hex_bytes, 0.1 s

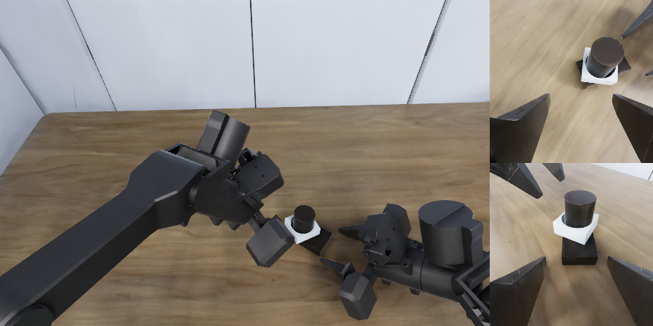R 122 521 270, -70 47 53, 60 0 80, 65. L 6 482 311, 49 82 29, 51 0 -86, 65. Camera 551, -5 74 67, 100 6 0

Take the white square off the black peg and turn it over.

8008008008008008003EF80F8138137F07FE8173F0
